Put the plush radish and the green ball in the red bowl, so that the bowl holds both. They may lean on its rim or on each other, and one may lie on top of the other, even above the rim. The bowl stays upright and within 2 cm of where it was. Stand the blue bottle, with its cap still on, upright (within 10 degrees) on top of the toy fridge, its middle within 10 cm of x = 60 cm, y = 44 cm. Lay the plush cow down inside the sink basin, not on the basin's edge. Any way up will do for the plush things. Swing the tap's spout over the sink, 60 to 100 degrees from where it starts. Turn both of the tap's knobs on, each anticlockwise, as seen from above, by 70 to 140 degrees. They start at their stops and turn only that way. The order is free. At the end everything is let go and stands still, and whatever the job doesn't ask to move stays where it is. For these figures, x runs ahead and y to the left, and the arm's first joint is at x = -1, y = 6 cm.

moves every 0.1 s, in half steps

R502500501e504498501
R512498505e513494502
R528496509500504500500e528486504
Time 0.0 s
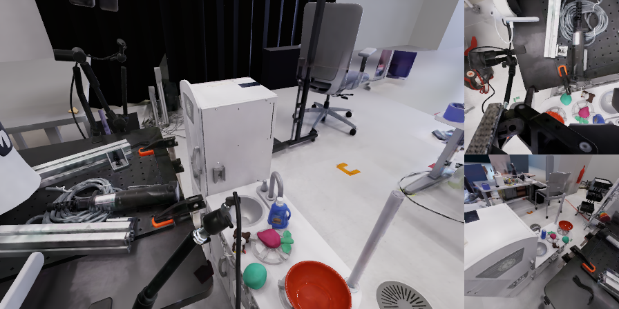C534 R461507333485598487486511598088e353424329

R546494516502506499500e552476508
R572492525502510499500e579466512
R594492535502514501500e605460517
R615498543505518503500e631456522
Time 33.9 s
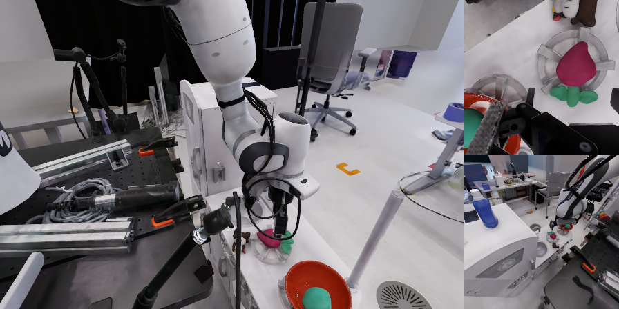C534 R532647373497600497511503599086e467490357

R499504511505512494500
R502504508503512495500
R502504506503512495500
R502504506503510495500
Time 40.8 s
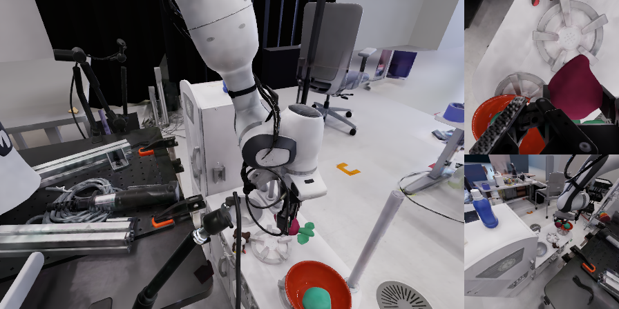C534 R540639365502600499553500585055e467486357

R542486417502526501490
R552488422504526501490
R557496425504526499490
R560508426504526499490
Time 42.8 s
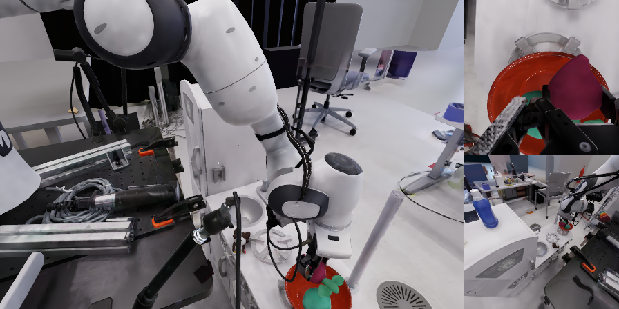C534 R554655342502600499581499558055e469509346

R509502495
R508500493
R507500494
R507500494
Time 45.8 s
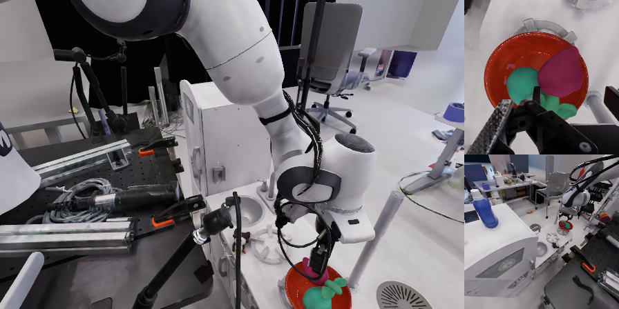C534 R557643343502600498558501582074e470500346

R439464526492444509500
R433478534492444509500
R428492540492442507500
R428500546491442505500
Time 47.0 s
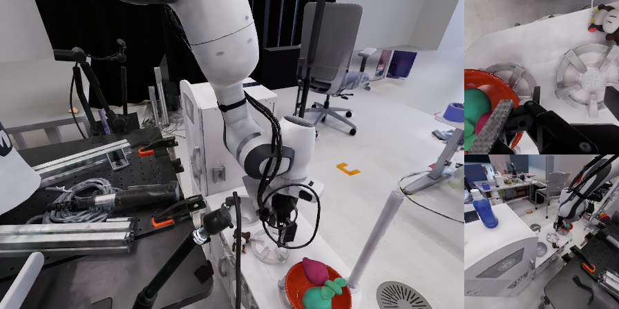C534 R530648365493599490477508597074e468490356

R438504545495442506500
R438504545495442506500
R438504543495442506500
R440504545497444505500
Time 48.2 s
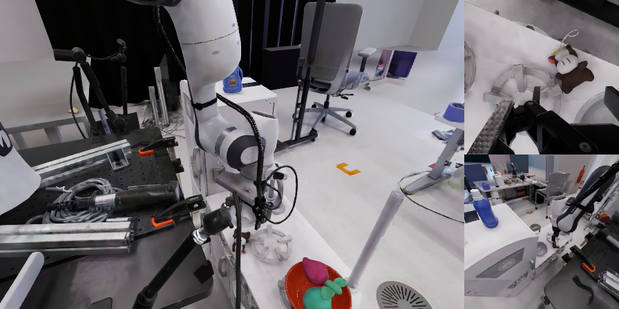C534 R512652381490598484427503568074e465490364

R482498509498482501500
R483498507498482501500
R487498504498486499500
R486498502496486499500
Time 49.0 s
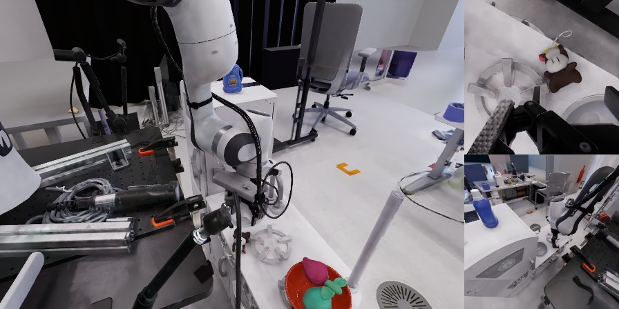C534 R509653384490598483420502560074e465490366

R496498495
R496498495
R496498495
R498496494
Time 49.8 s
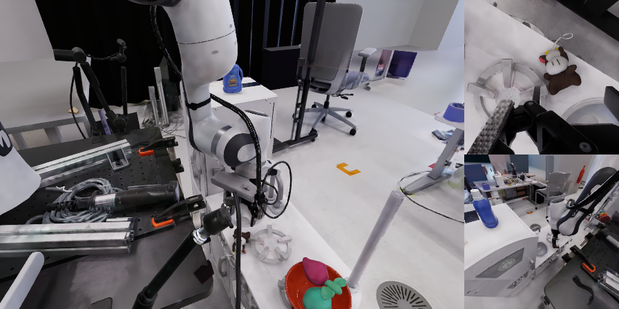C534 R508653384490598482419502558074e465490366

R501496498
hold
hold
hold
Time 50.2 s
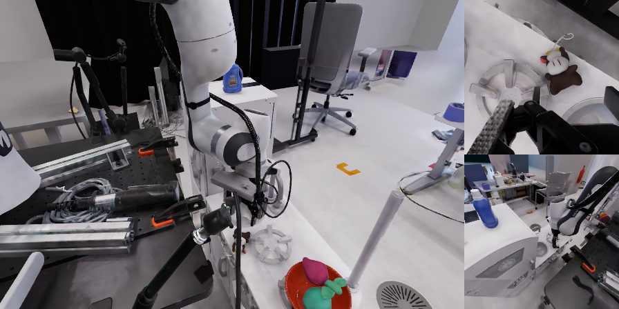C534 R508653384491598482419503559074e464489366

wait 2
R499516498
R499532496
R495562491500498500500
R495590489500496500500
R497608488
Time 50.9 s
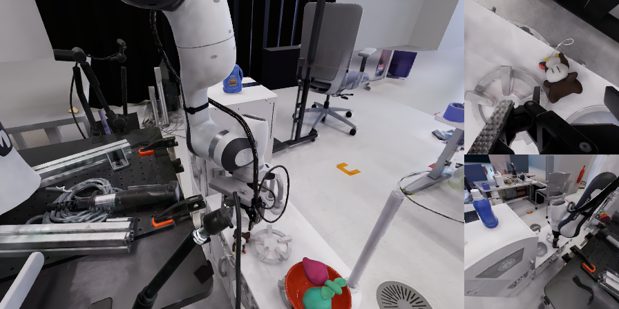C534 R506657381490598482419503558074e465493366

R502608493
R507600496
R513580500
R517564501
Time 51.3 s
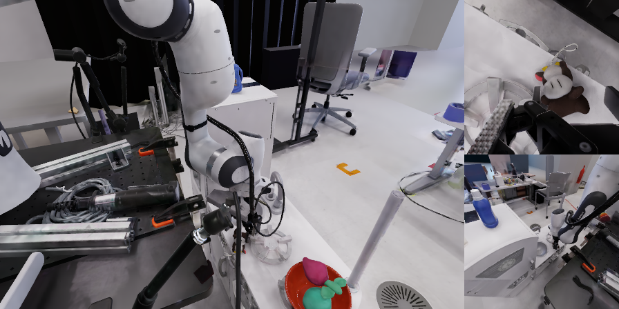C534 R504668380490598481419503558074e465502366

R518546505
R518534505
R514526506
R512524505
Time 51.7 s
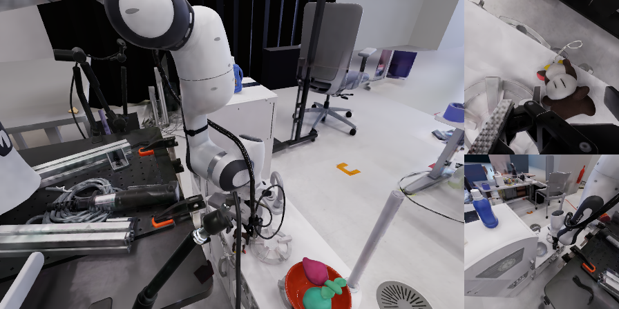C534 R505670380491598481419503558074e464505366

R509522504
R509520504
R507516502502496501460
R504508501502498501460
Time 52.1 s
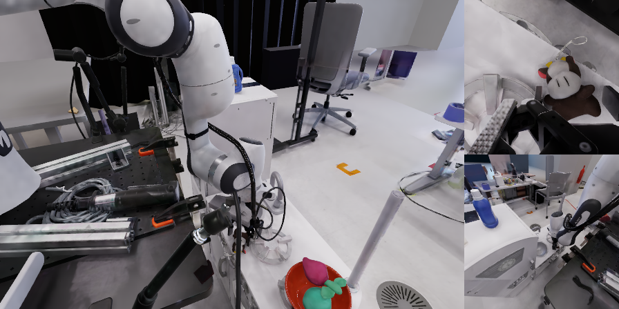C534 R506673380492598482418504557066e464508366

R502502499501498502460
R500498500501500502460
R498496499501500502460
R496496499501502502460
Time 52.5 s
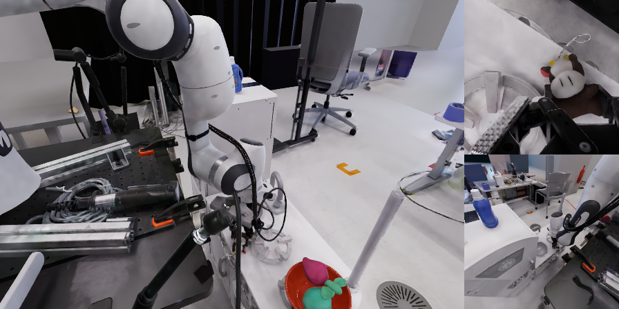C534 R507673380492598482417504556051e464509366

R496496499501502502460
R494496500501502502460
R494496502
R494496502
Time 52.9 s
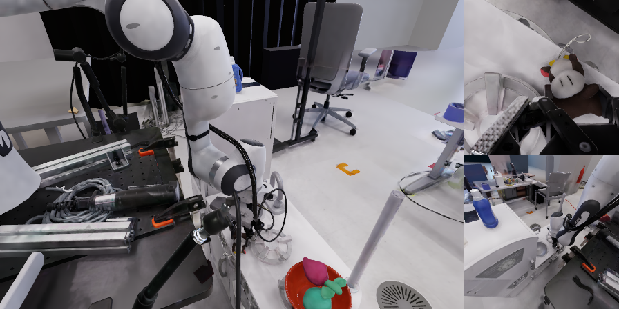C534 R507673380492598482418503557051e464509366

R496496501
R496496501
R499480502501496502490
R499466502502494501490
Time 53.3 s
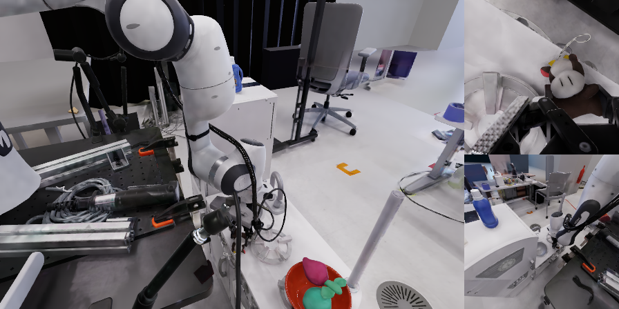C534 R507673381491598482417503556051e464508365

R502430506507486502490
R500396508509480504490
R501386525512476505490
R500386542514472504490
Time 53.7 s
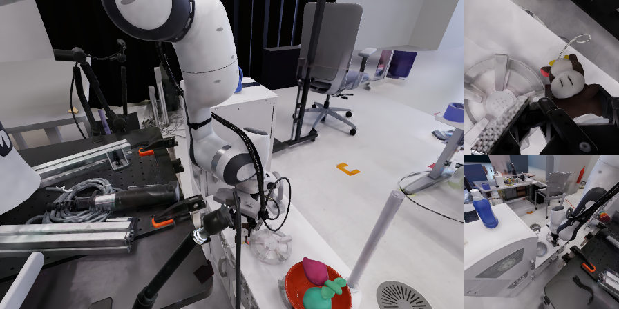C534 R509663384491599486413499549051e466500363

R494418564514472504490
R488452579511472503490
R487480585509474504490
R490500588509476502490
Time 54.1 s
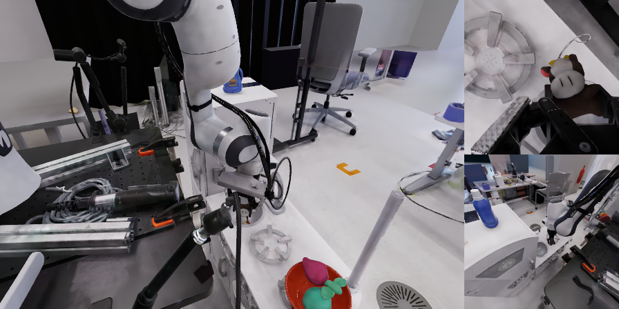C534 R508655396491599493407494537051e466494363

R499510590506476500490
R510518591508478498490
R514538590508476498490
R513558588510474497490
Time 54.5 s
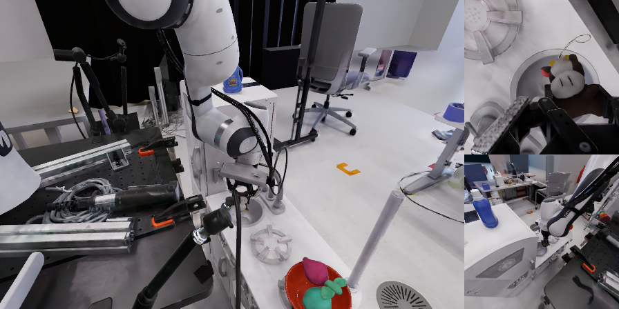C534 R508654409490599497404491526051e465497365

R513570580510474497490
R512592557510474497490
R513606536509476495490
R514612519509478495490
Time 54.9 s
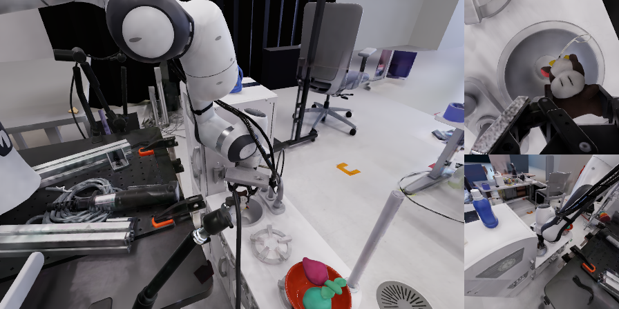C534 R508664417490599501401490513051e464508366

R514594513507484496490
R514584511507486496490
R515570510505488494490
R515562508505488494490
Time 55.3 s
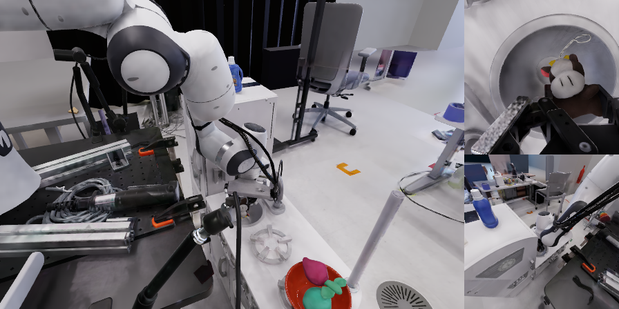C534 R508674418490599503401490506051e462519365

R510556507505490494490
R508548506503492497490
R507544504503494497490e476552509
R507540504503494497490e477546513
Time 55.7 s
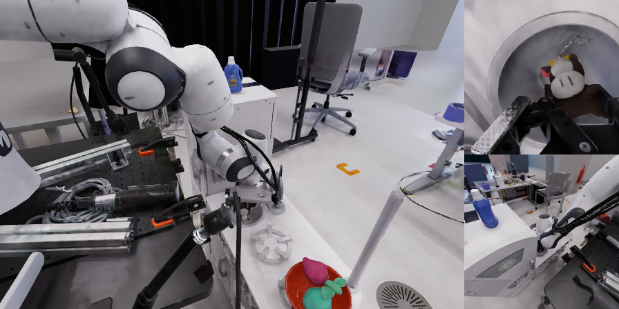C534 R509679418490599505401490502051e460526365

R506536507503494497490
R504536507501494496490
R504534507498494494490
R502528508498496494490
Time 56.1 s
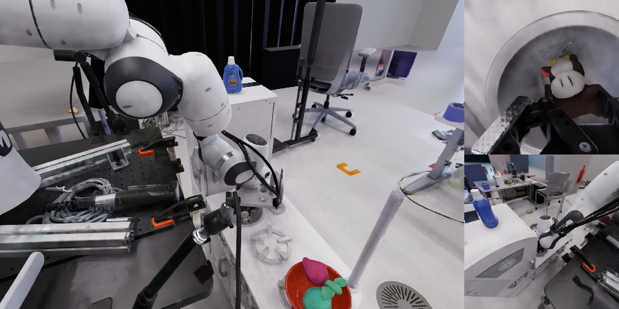C534 R509682418489599507401489500051e458529365

R502522508498496494490
R504516507498498494490
R506514505498498494490
R506514500498498494490
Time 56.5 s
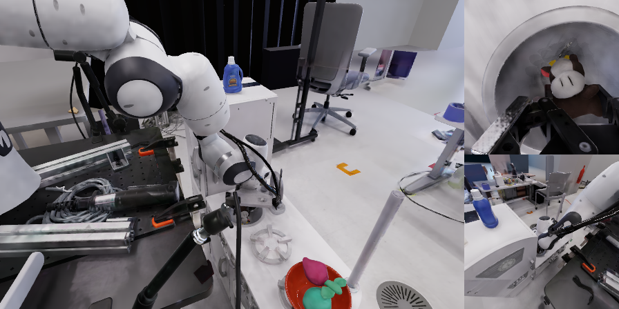C534 R509682419489599507401489500051e457530367

R504514501498498494490
R503514503
R502510506
R501508504
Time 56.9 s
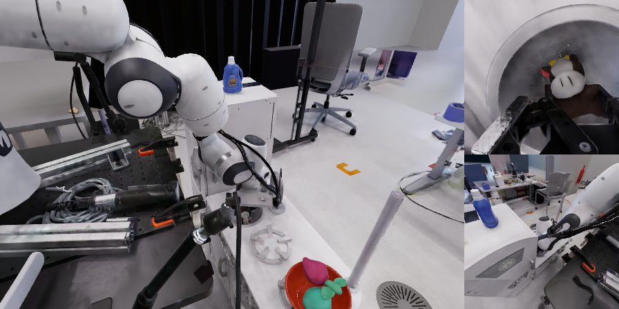C534 R510683419492599506400492499051e456531368

R498508499
R492508494
R487510491
R485512492
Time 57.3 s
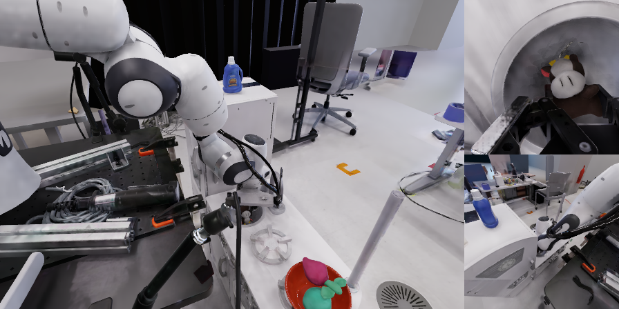C534 R511683419493600506400493499051e456531368

R486508496
R488506495
R491504496
R493502498
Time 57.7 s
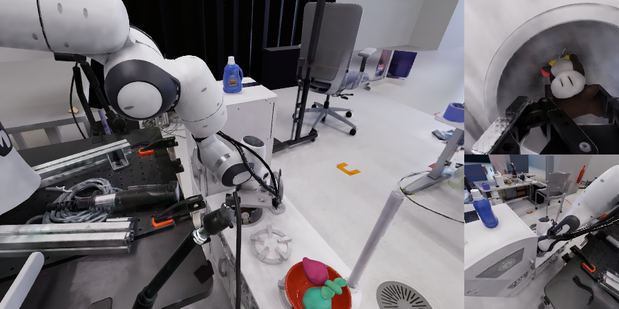C534 R510684419492600506400492499050e456532368

hold
hold
R502496501
R503494503
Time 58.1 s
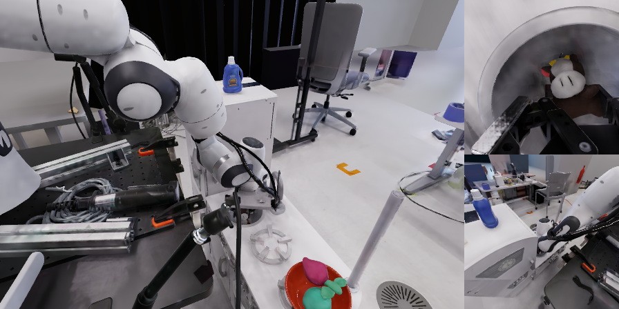C534 R509685418492599505400492499050e455532368

R505492503
R506492505
R507490504
R512490505
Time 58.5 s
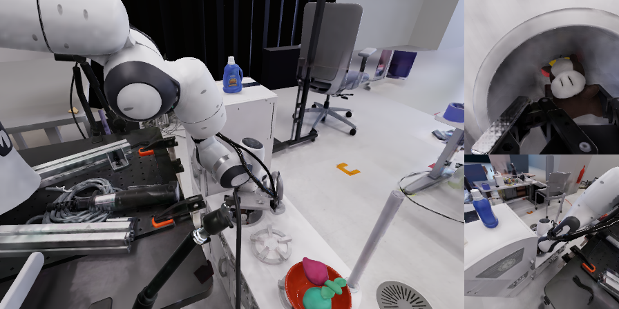C534 R508685418491599505400491499050e456532368

R512488505
R512490505
R510490505
R507490504
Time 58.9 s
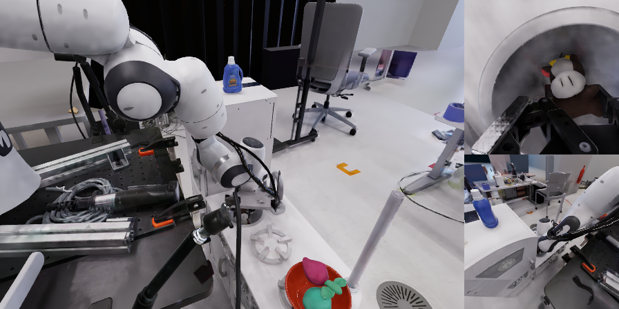C534 R509685419492599506400492499050e456532368

R505492503
R501496502
hold
R495502497
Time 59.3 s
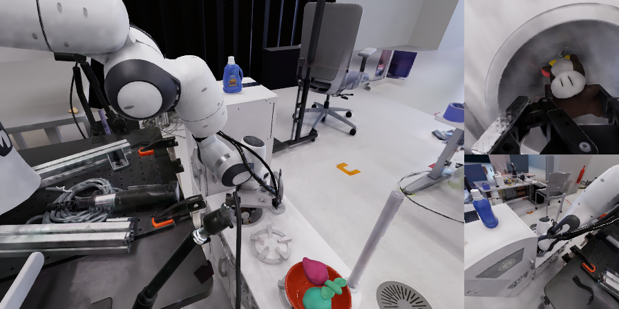C534 R510684419492600506400492499050e456532368

R495502497
R495502497499500502516
R495500497499500502516
R495500497499500502516
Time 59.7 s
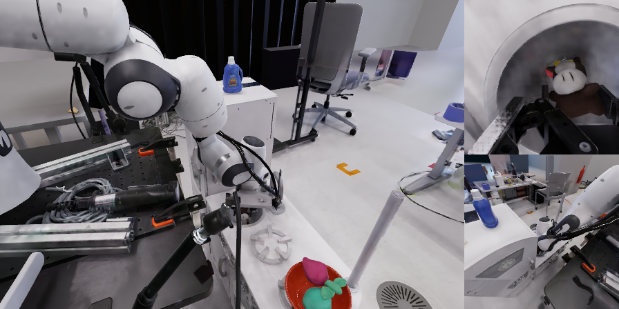C534 R510684419492599506400492499061e456531368

R498500499498500501509
R498484501500494500500
R500470500501490498500
R501432502507480494488
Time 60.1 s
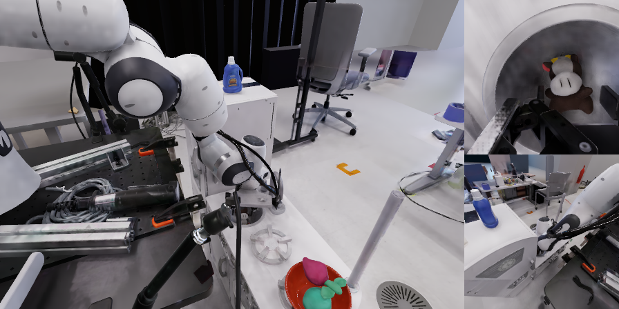C534 R510683419492599506400492497064e457529368

R505400503509472489488
R513376515513466481474e547358497
R517364528519464478483e542356494
R521378542520466475468
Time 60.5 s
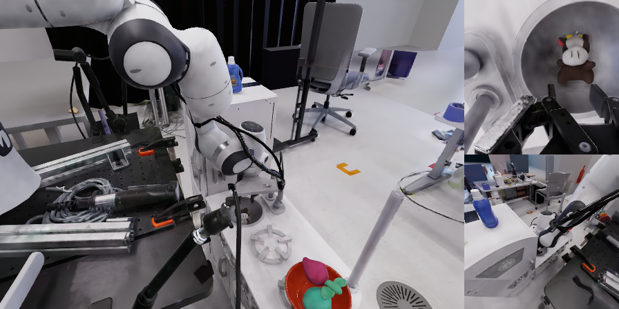C534 R514668424499599514402502482039e462516368

R520396548519470473478
R522416554519474473473
R526430559521476471482
R533452561521478471482
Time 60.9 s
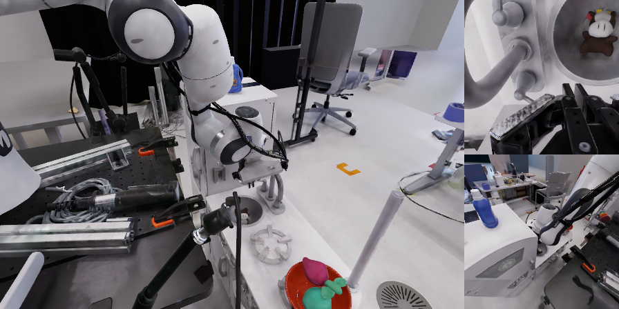C534 R519656433510597524406517471008e463507369

R536468558519482472492
R536482552517484474493
R526492540513488480500
R527506536511490480500
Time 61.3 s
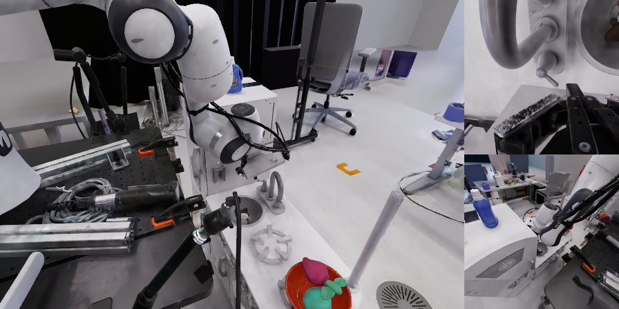C534 R523652438517594531410527466000e463508369

R529512535511492482500
R531516535511492482500
R529518535509492483500
R529518533509494483500
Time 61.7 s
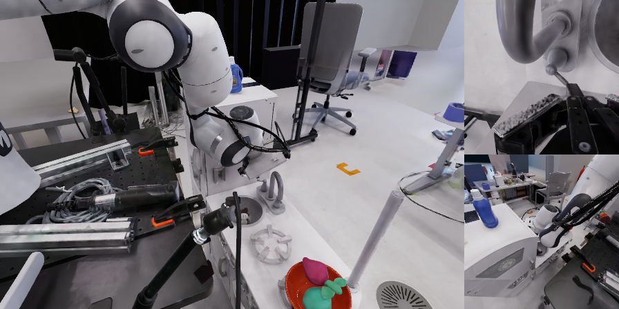C534 R525653441521592534413533464000e462511369

R525516530508494485500
R525514530508494485500
R525512530508494485500
R523510529508496485500
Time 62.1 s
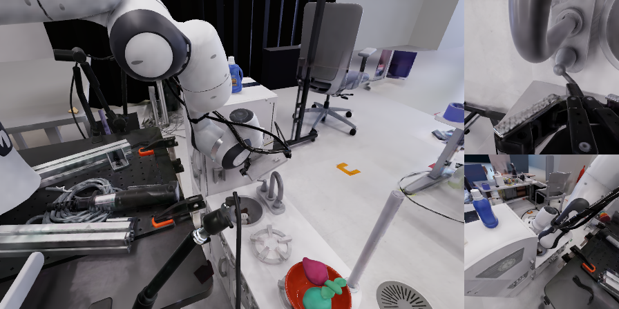C534 R527654443523591536415537463000e462515369

R520510525509498487500
R514510521507498490500
R511508518505498490500
R509506516506498492500
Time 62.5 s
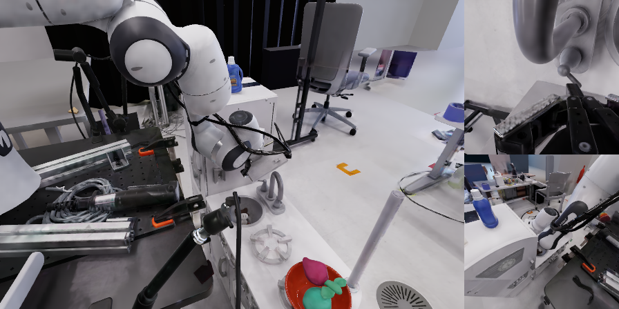C534 R528655443525590537415538463000e461517369

R509504516504498493500
R509504516504498493500
R506504515505498494500
R505504511
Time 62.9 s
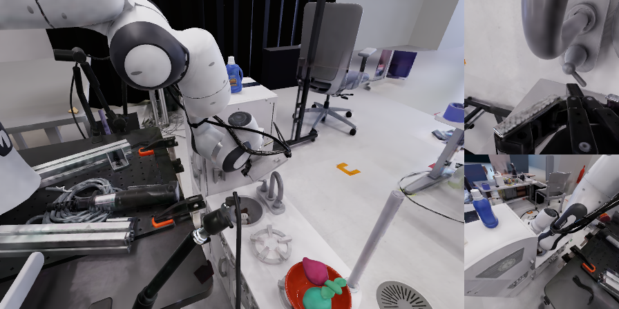C534 R529655445526588538417541462000e460518369

R504504505
hold
hold
hold
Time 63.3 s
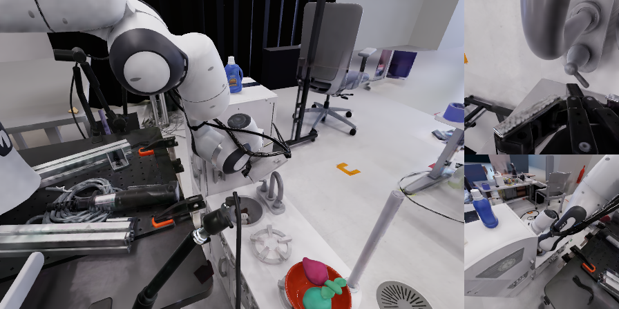C534 R529655446527588539417542463000e460520369

R499496498
R498498499
R497498497
R497498497
R497498497
R497498497
R497498497
R495498497
R495500497
R495500497
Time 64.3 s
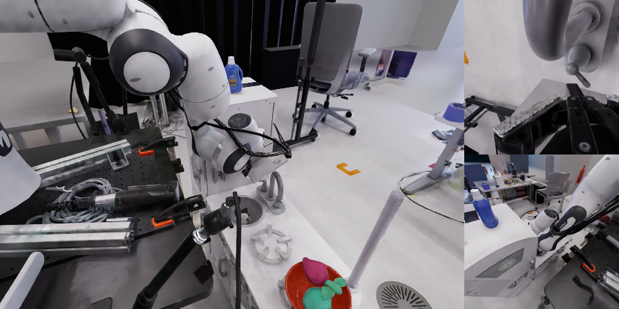C534 R530655446527588539417542463000e460520369

R496498499
hold
hold
hold
hold
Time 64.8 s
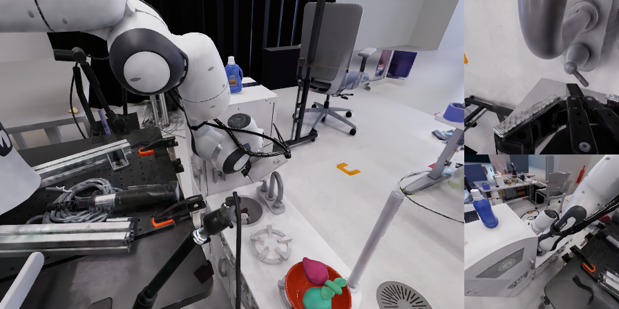C534 R529655446527588539417542463000e460520369

hold
Re500498500
Re503502495
R499500498e502504493
